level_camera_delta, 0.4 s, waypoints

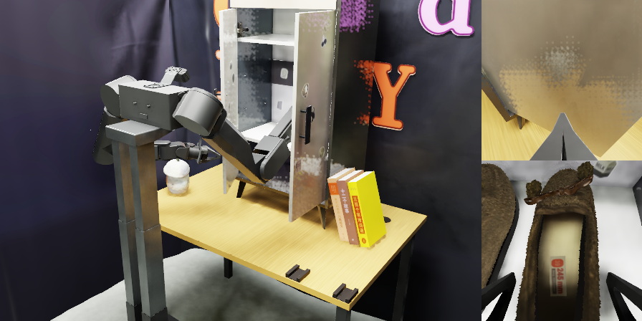R 306 575 1900, 44 70 56, 80 -1 -60, 99. L -101 673 1898, 94 26 23, 24 0 -97, 0. Camera 952, 0 34 94, 100 0 0

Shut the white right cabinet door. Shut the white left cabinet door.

R472442463518500487501 L500500500500500500500
